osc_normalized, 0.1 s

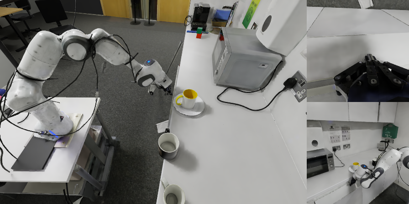R 733 280 -83, 48 12 -87, 13 97 21, 1. Camera 601 -458 629, -1 68 -74, 100 1 0

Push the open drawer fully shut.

[0.017, -0.004, 0.001, 0.000, 0.000, 0.000, 0.98]
